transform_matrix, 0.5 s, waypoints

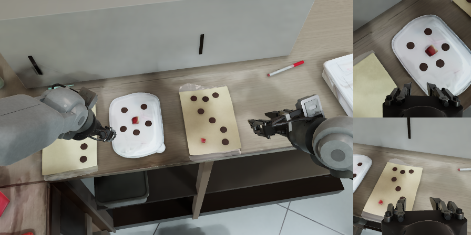R 497 -255 154, 62 16 -77, 26 -97 0, 53. L 571 159 42, 27 -20 -94, -61 -79 -1, 35. Camera 118 27 916, 48 -8 -88, -16 -99 0
right matrix: 0.744 0.256 0.617 0.497 0.196 -0.967 0.165 -0.255 0.638 -0.002 -0.770 0.154; gripper: 0.053
left matrix: 0.744 -0.610 0.273 0.571 -0.575 -0.793 -0.202 0.159 0.340 -0.007 -0.940 0.042; gripper: 0.035

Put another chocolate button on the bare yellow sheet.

right matrix: 0.745 0.256 0.616 0.497 0.195 -0.967 0.166 -0.255 0.638 -0.003 -0.770 0.154
left matrix: 0.770 -0.573 0.280 0.580 -0.539 -0.819 -0.194 0.081 0.341 -0.002 -0.940 0.040; gripper: 0.036
